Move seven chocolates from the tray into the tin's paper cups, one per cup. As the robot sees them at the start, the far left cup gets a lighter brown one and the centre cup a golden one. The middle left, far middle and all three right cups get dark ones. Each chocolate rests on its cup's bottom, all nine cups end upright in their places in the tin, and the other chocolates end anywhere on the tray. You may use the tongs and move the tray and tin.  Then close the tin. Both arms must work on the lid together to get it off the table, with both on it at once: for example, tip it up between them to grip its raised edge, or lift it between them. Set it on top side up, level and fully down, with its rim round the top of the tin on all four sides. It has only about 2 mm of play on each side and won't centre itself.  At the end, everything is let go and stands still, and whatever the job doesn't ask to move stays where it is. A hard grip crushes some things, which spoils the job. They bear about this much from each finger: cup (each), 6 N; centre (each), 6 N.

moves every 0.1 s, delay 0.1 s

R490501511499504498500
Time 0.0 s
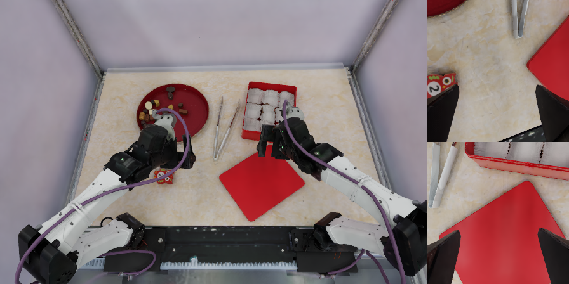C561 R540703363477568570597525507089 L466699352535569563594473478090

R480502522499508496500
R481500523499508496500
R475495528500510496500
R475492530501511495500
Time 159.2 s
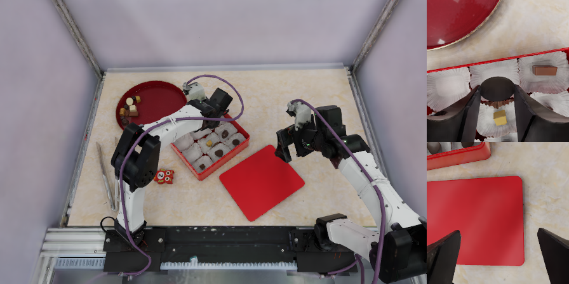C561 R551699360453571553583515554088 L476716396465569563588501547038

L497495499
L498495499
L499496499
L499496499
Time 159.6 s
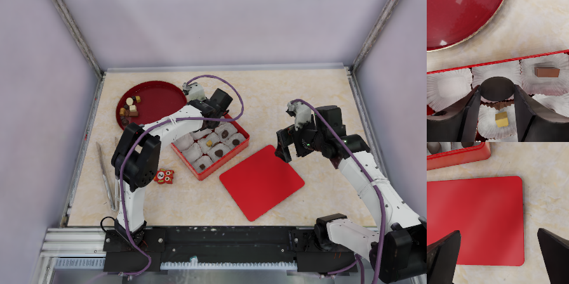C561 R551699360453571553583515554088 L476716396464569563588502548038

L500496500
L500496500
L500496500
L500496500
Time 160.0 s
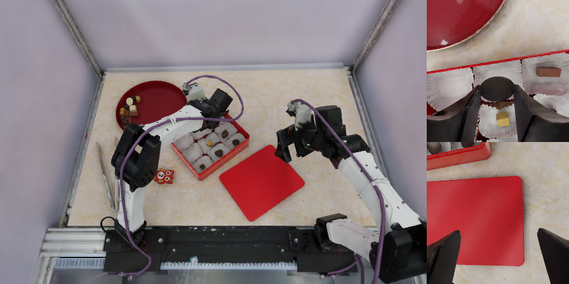C561 R551699360453571553583515554088 L475716396464569563588502548038

L500496500
L500496500
L500497500
hold
hold
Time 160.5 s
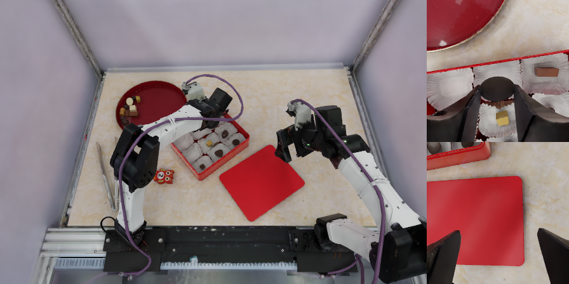C561 R551699360453571553583515554088 L475715396464569564588501548038

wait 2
L503512501
L505521501
L507527502501500499500
L509527504
L509527504
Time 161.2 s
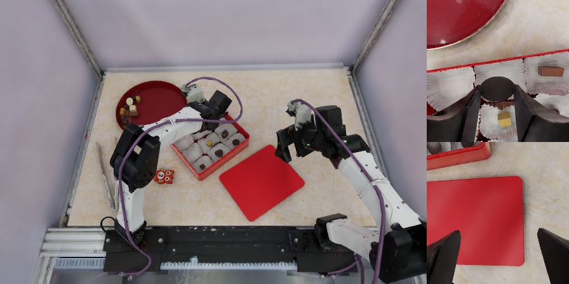C561 R551699360453571553583515554088 L475718395464569563587501548038

L508527505
L505527503
L504527503
L504525502499501501500
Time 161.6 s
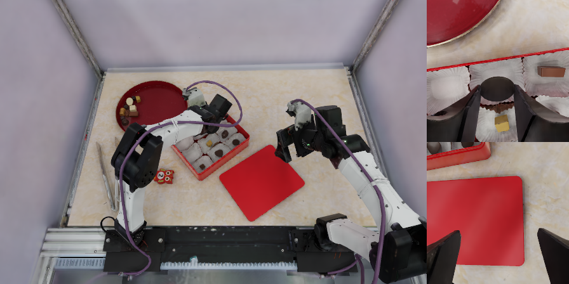C561 R551699360453571553583515554088 L476721396465568564587499548038

L504524503
L503525502498501502500
L503523502498501502500
L502521502498501502500
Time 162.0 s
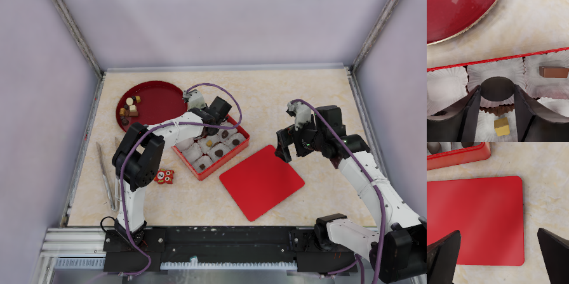C561 R551699360453571553583515554088 L476724396465568565587499548038

L502519501498501502500
L502517501
L502516501
L502516501498501502500
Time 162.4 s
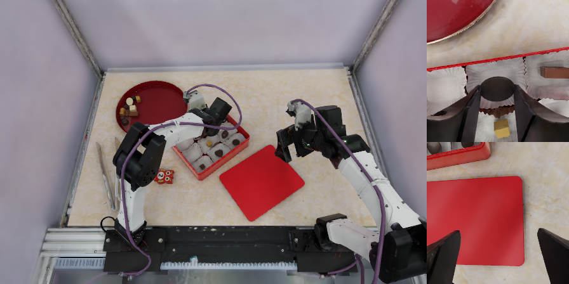C561 R551699360453571553583515554088 L476725396465568565587499548038

L502514501
L501509501
L501502501
L501498501
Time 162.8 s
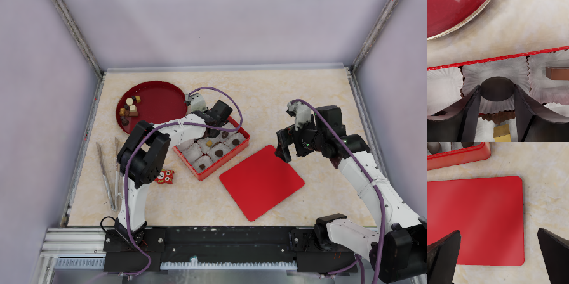C561 R551699360453571553583515554088 L476730396464569563588501548038

L501498501
L501498500
L500498500
hold
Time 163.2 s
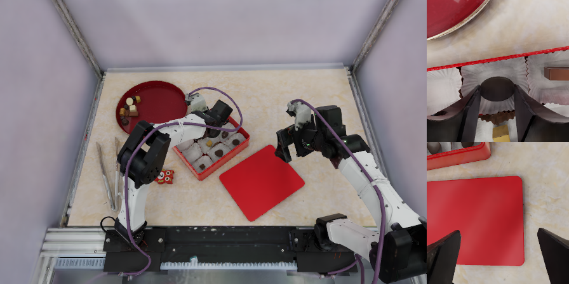C561 R551699360453571553583515554088 L476730396464569563588501548038

L501498500
hold
hold
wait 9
L500499500500500500514
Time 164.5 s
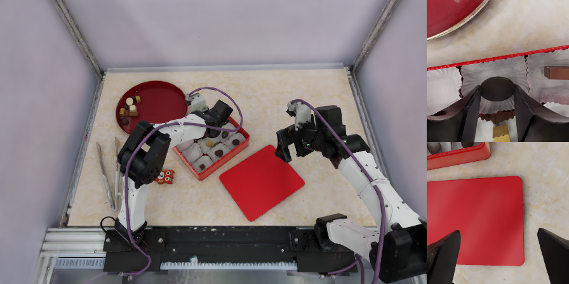C561 R551699360453571553583515554088 L476730396465569563588501548038

L500498500500500500507
L500498501500500500505
hold
L501498501
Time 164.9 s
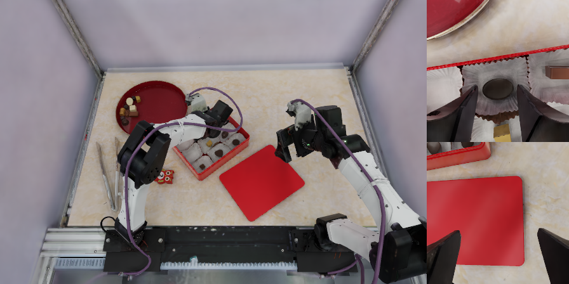C561 R551699360453571553583515554088 L476730396464569563588502548046

hold
hold
R499504499498499501500 L499485500
R499508500496498502500 L498470499501500499500
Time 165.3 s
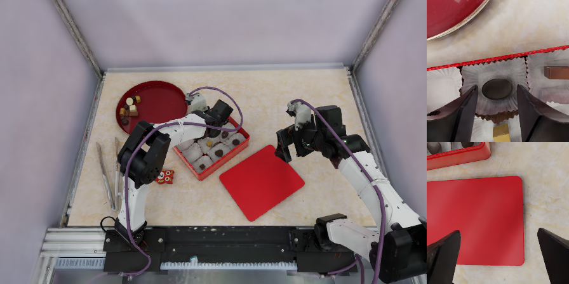C561 R551699360453571553583515554088 L476729396464569563588502548046

R499509500496498502500 L499468499
R499511499495497502500 L500458496502500498500
R498511499495496502500 L502452494501500497500
R498511498495495503500 L503449492501500497500
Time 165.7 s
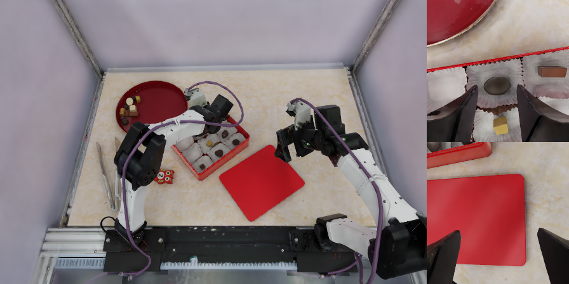C561 R551701360452572550583518553088 L476721396465569564588501548046

R499514498494496503500 L508455480498500494500
R500514498494496503500 L513465468496500491500
R499514498494496502500 L516475459493500488500
R499515498494496502500 L519488454492500487500
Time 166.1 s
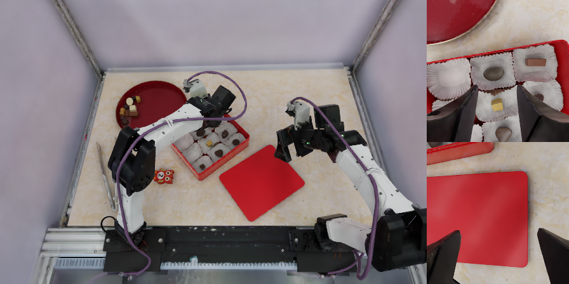C561 R551704361450573546581522554088 L480708392468569565589497546046

R499515498494496503500 L519496452492499486500
R500514498494496503500 L519502451492498486500
R500511498495497503500 L512507461492498490500
R499511498495497503500 L512510461492498490505
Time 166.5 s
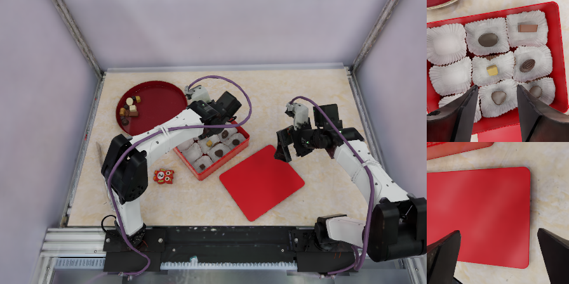C561 R552707361448575541580527553088 L486704380477575562589489545046

R499511498495497503500 L514510460492498489505
R499512499495497503500 L517509452492498487500
R499510499496497503500 L514505461493498489500
R499510500496497503500 L515504461493498488511
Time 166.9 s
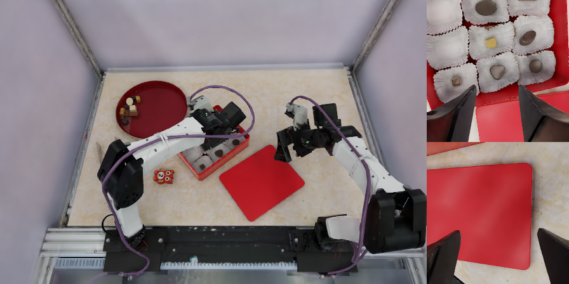C561 R552710361447576537579530553088 L492705370484580559588484545050

R499511501496497503500 L514506461493497488511
R499513501495497504500 L517509454492498488508
R499510501496497503500 L514507461493498490500
R499509502497497504500 L515506462493498489511
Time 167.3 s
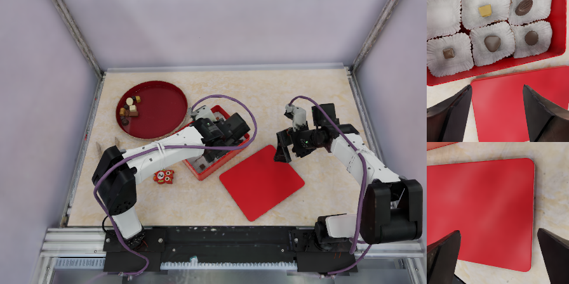C561 R552714361445577532579534551088 L498704359493582556586477545060

R498510504498496504500 L515506462493497488511
R499513505498496504500 L517507456492497487508
R498510504498497503500 L515506464493498489500
R498510503499497503500 L519506466494498487511
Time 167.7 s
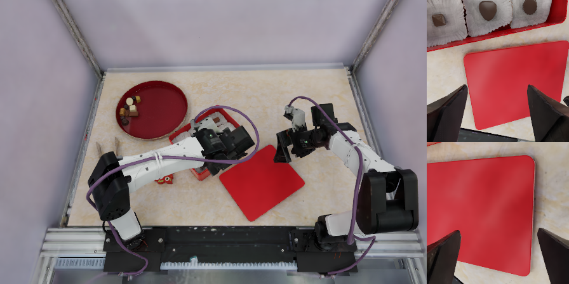C561 R552718361444578528578538551088 L503704349501585553584470545070

R498510503499497504500 L521507467494497486511
R498513503499497504500 L527508463494497484508
R499517501497497504500 L529518464494498484510
R499517499497497503500 L526529469494498485509
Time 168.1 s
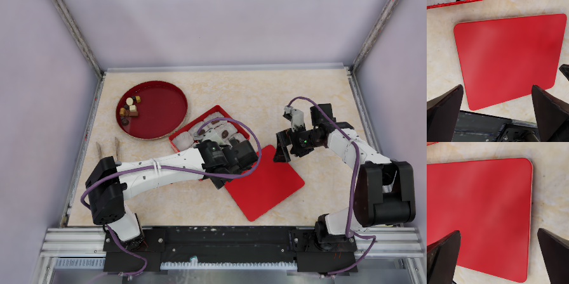C561 R552721363443577527577539551088 L510704339511585551581463546081

R499517496497497503500 L520535477494497488507
R499516495497498503500 L515541485495497492500
R499515494496499502500 L513541491496497494500
R499513495496499502500 L508545495496498497500
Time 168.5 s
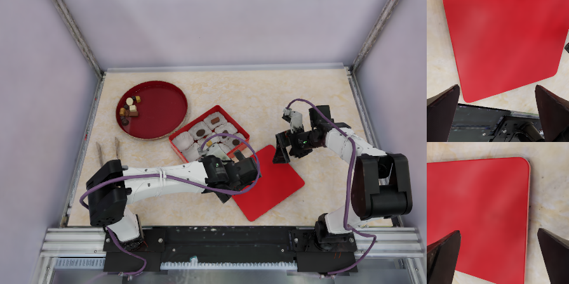C561 R553725363442578524576541551088 L515712333517585549577457547089

R500512495497499502500 L504546495495499500500
R500511494497499501500 L502540496497499500500
R500510494497499501500 L501533498
R500510494497499501500 L498529499498499500500
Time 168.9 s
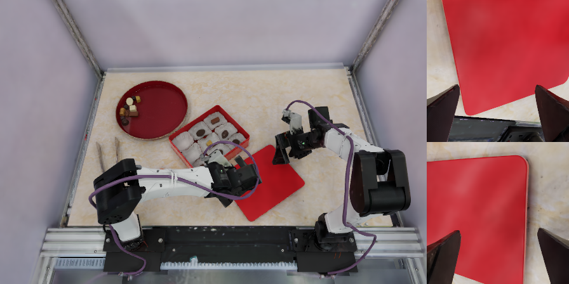C561 R553728363442578523576542550088 L516722332517586549576457548089

R500510494497500501500 L497527500
R500509493 L496525500499499502500
R500508493 L494525501
R500508494 L493525500499499503500
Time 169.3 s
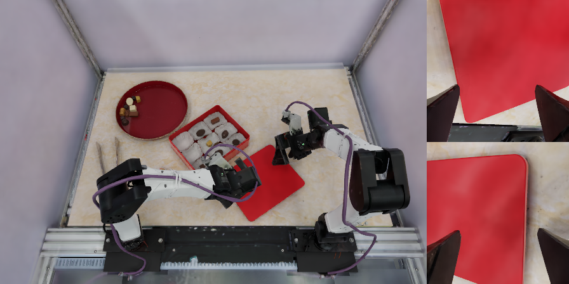C561 R553729363442578523576542550088 L516725333518585549576456548089

R501508494497500500500 L491525502500499503500
R501508494497500500500 L492523501500499503500
R501508493496500500500 L492520502500499503500
R501507493497500500500 L492517501500499503500
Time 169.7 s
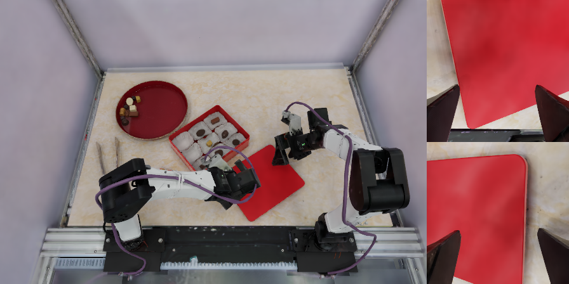C561 R553729363442578523576542550088 L516728333518585549576456548089

R501507493497500500500 L492516502500499503500
R501506493497500500500 L491516501499499504500
R501506494497500500500 L490516501499499504500
R501505495 L491515500499499504500
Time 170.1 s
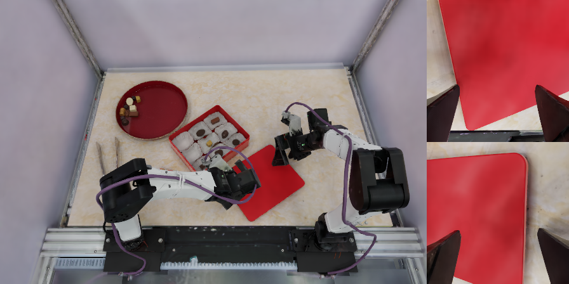C561 R553730363442578523576542549088 L517729333518585549576456548089

R500504496 L491515500499499504500
R500502497 L491515499499500504500
L490515498498500504500
L489515498498500505500
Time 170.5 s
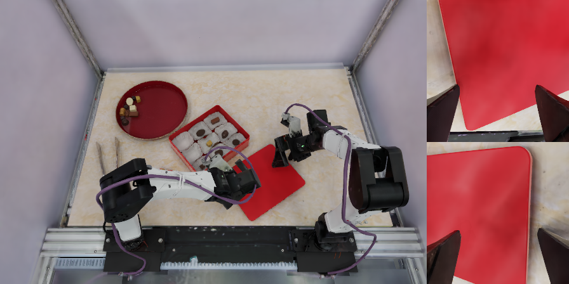C561 R553731362442579521576543549088 L517728333519584550575454548089

L489515497498500505500
L489515497498500505500
R500489498 L488499497498500505500
R500478498501500500500 L487484496498500504500
R503465499501499501500 L485462496498499504500
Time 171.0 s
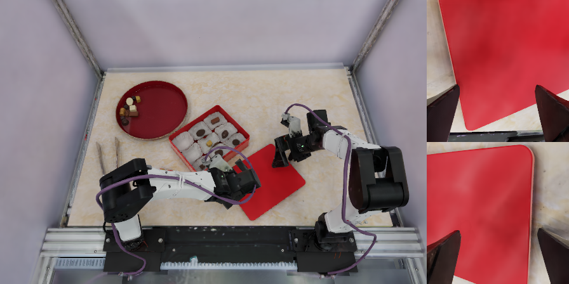C561 R553731361442579520576543548088 L517729333519584551575455548089

R505451503504498501500 L488439498499498502500
R505466509506498501500 L498452502500497497500
R502487507505497501500 L502478503501497496500
R499507501502496501500 L498511501500497498500
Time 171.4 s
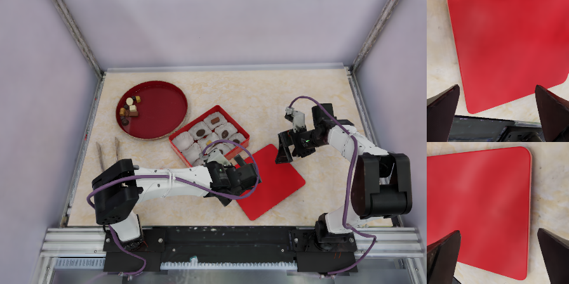C561 R555723362443579522577542549088 L515719333517585550576456548089

R498512501500497502500 L498522501499497500500
R498514501 L501521502
R497511503 L504514503500498498500
R496508504503499502500 L504510503500498497500
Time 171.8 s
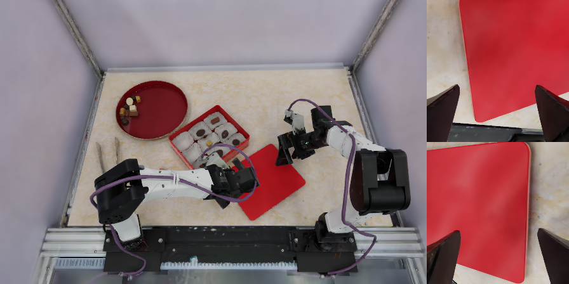C561 R555727361443580519576543548088 L513725333514586549577459549089

R496505505503499502500 L503508502
R496504505502499502500 L502508502500499498500
R496504504 L501507502
R496505503 L502507502499499499500
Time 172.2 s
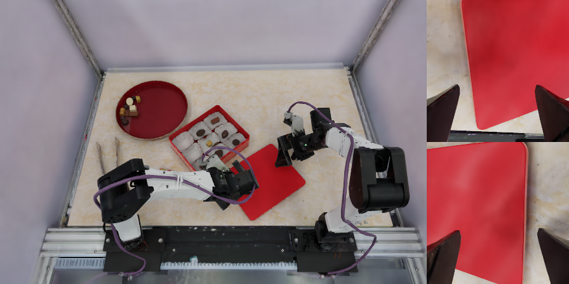C561 R555730361443580519576543549088 L513729332514586550577459549089

R496505502 L501507502
R496503502 L501505501
R496501503 L501502501
R496499504 L501499502
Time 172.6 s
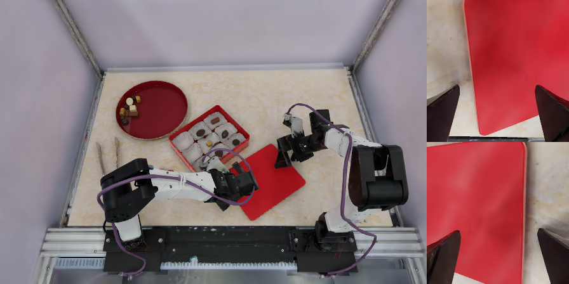C561 R555732361443580519576543548088 L513732332514586549577459549089

R496499503 L502498502
R496499502 L501499502
R496499502 L501499502
R496499502
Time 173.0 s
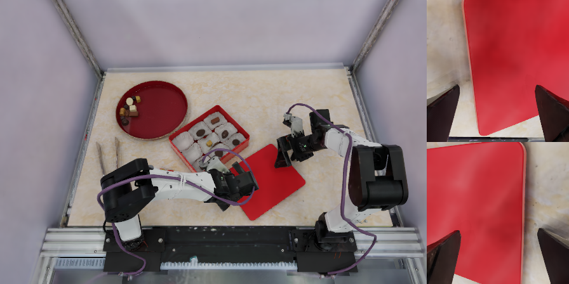C561 R555732362443579520576543549088 L513732333514586550577459549089

R496499501
R497499500
L501499499
L502499498
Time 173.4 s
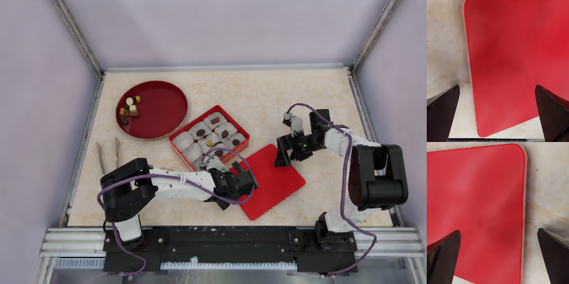C561 R555732362441578520575543549088 L513732333514586550576459550089

L502499498
L502499498
L501499499
hold
hold
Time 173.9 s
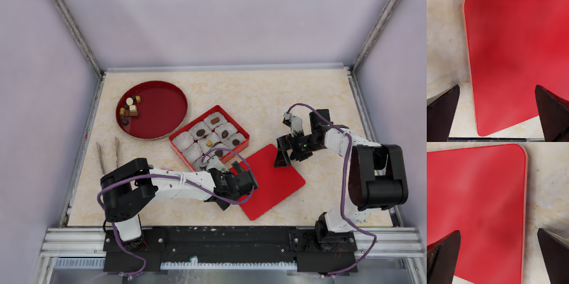C561 R555732362441578520575543550088 L513732333514586549576459550089

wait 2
R495501496500501499500 L506501505500501500500
R490502492 L511502508
R487502490500502499500 L514502511500502500500
R488503489 L514502511
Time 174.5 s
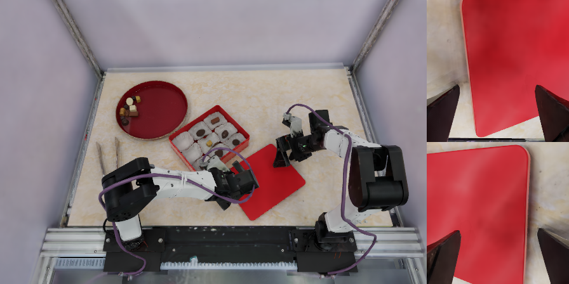C561 R553732362441578521575543550088 L514732334514586549576459551089

R491503491498503499500 L512502509501503500500
R492503491498502499500 L512502508
R490503489497501499500 L514502510
R488502487497500500500 L515502511
